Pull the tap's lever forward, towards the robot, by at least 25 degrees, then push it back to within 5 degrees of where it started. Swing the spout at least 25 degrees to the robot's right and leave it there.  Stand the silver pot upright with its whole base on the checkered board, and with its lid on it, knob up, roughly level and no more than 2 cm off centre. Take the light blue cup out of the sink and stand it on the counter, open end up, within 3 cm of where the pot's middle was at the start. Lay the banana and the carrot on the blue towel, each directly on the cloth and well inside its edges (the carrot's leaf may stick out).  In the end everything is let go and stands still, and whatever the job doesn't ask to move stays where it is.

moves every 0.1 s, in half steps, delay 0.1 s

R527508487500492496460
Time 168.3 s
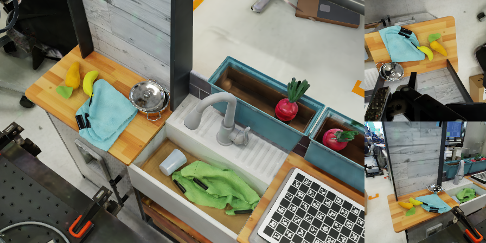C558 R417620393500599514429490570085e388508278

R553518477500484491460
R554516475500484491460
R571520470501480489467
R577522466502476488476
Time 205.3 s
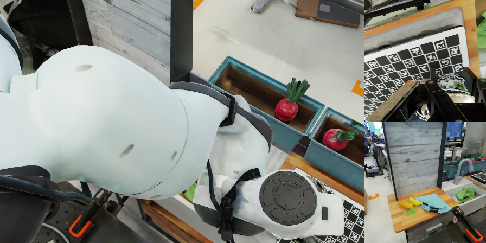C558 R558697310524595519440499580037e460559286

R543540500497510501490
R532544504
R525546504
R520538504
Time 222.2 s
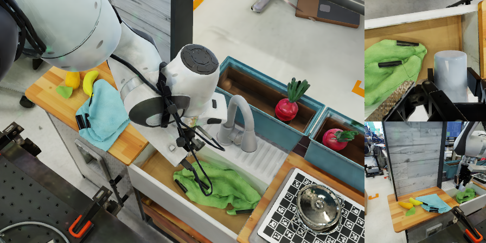C558 R496709361485599503428486568044e443557316

R507504504
R506504506
R504502505
R503502504
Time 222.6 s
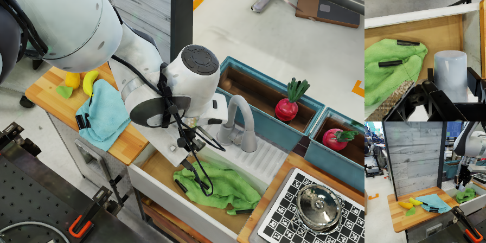C558 R497710361485599504427487568044e443558316

hold
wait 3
R490494510498512499490
R478490520499522497490
R463484535497538496490
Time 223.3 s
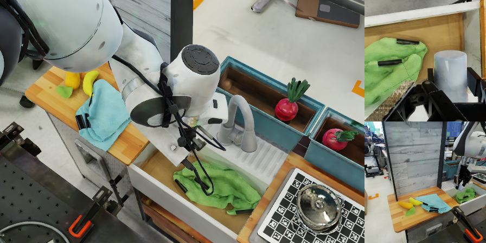C558 R497710362485599504428487568044e442558317

R450478546496550495490
R439474547496558495490
R433470544494562494490
R432468538494562494490
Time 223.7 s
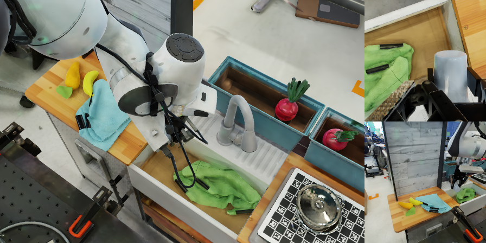C558 R492710370488599505443489582044e437558321

R432468534494564494490
R432470529496564495490
R431474527496564495490
R430478524496564495490
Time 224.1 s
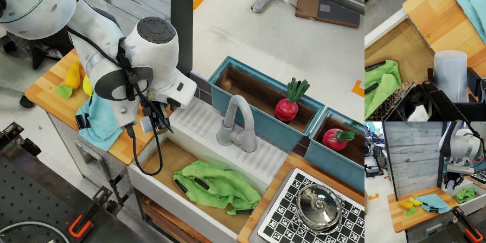C558 R483708378492600504468493594044e428556327

R430482521496564495490
R430484521496564495490
R428484520496564495490
R430486521496564495490
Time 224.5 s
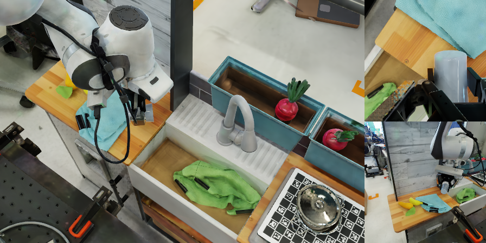C558 R473707384496600503496496600044e419555332

R430486521496564495490
R431488522496564495490
R432490520496564495490
R438498519496562495490
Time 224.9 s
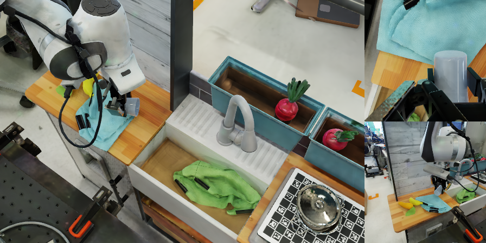C558 R463706390500600502523498597044e409555336

R443504513495558497490
R459508505496546500490
R472518497496538503490
R484524491496532503490
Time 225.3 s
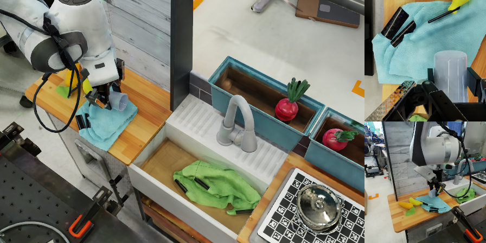C558 R455706394504600500545498589044e400556339

R491526491498528504490
R494520494498522504490
R495520497498518504490
R494518499498516504490
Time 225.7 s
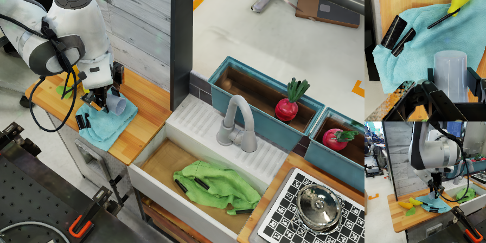C558 R454709393504600499553499585044e398558340

R494520499498516504490
R493522496498516504490
R493522496498514504490
R493516496500512504490
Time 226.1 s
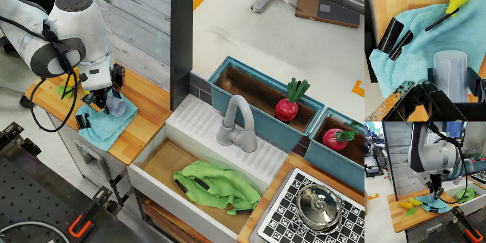C558 R454711394505600499556499583044e398560341

R495510497500512504490
R495506497500510504490
R495502497500510504490
R495502497500510504490
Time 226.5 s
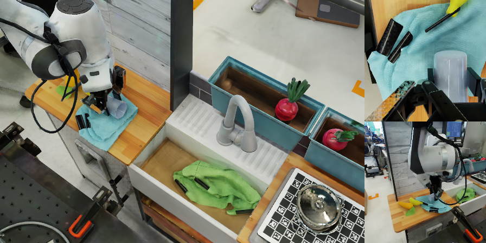C558 R454713394505600498557499582044e398561341

R493502496500510504490
R493502496500508504490
R495502497498504504490
R496502498
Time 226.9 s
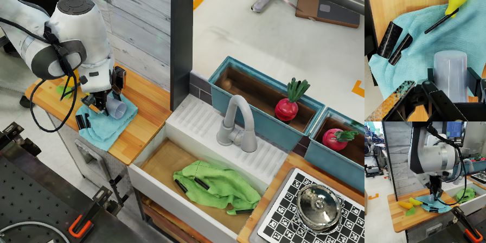C558 R454713393504600498560499580044e398562341

hold
hold
hold
R501500498500500500514
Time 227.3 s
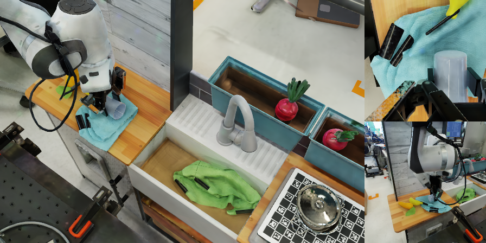C558 R454713393503600498560500580044e398562341

R501500498500500500514
R501498498500500500514
R500498500500500500508
hold
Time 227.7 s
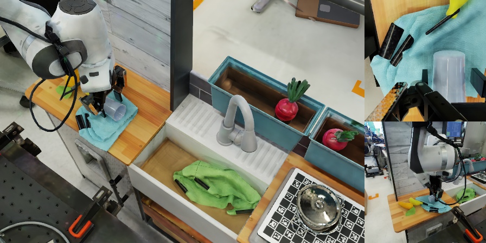C558 R454713393503600498560500580058e398562341

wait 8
R500500500508500506500
R500500500515498515500
R499500502527496526500
R503494504536494531500
R508488506543494534500
